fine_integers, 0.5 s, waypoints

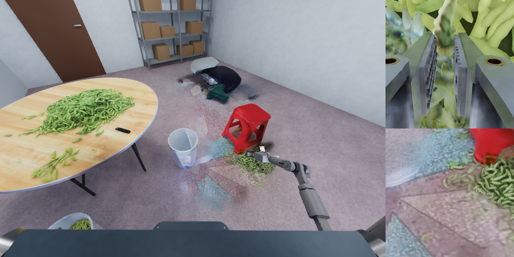R 596 -425 625, 72 2 -69, 1 -100 -2, 81. L 148 689 342, 11 16 -98, 83 -56 0, 11. Base. Camera 60 1 1371, 72 -1 -70, 0 -100 1
59588,-42473,62468,-28682,-77,-12262,8060,14801,68943,34222,-26862,-14304,-2616,1122,0,0,0

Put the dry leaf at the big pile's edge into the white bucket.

59585,-42477,62468,-28689,-66,-12262,8060,15158,68797,32415,-26852,-14169,-2667,1290,0,0,0
